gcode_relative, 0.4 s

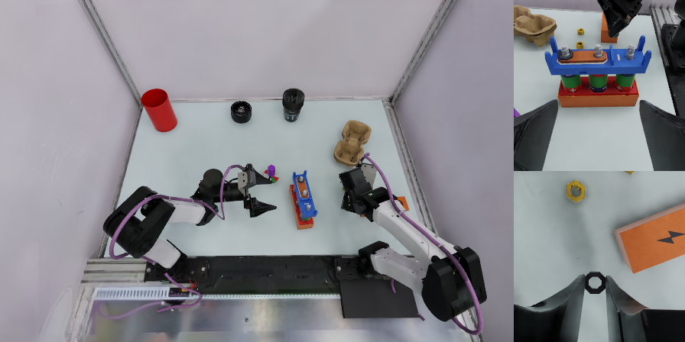R 203 -283 75, 52 -25 -82, -32 -94 8, 23. L 210 0 153, 11 -99 -4, -99 -11 1, 87. Camera -183 30 969, 51 1 -86, 0 -100 -2

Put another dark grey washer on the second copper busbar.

T1 G91 G1 X23.2 Y61.6 Z103.2 A2.2 B-6.3 C20.0 S10.8
T2 G91 G1 X0.0 Y0.0 Z0.0 A0.0 B0.0 C0.0 S87.6
